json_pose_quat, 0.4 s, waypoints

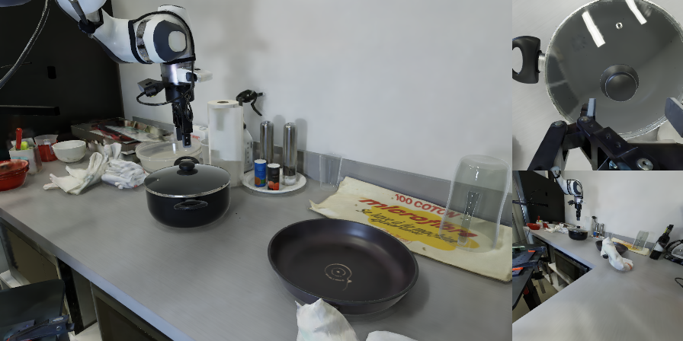R 517 441 219, 0 -1 -100, -1 100 -1, 75. Camera 329 -525 499, 36 86 -35, 92 -39 0
{"arm": {"position": [0.517, 0.441, 0.219], "rotation": [0.001, -0.004, 1.000, -0.004], "gripper": 0.075}}

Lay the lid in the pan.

{"arm": {"position": [0.519, 0.438, 0.179], "rotation": [0.002, -0.004, 1.000, -0.002], "gripper": 0.070}}
